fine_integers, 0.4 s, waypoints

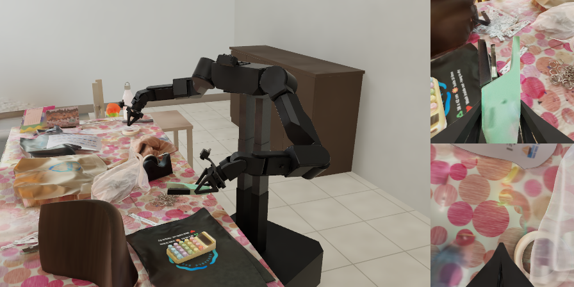R 207 -714 77, 46 -18 -87, -30 -95 4, 0. L 627 226 140, 64 -55 -54, -69 -72 -7, 42. Base. Camera 1556 1134 778, -70 -63 -34, -67 75 0
20655,-71375,7709,28981,-4363,7477,0,62743,22595,14034,23228,-9736,13096,4192,0,0,0

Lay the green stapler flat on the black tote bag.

17652,-74319,5909,29119,-5811,6632,0,65064,26003,13034,24283,-8655,12790,0,-2,-1,-1
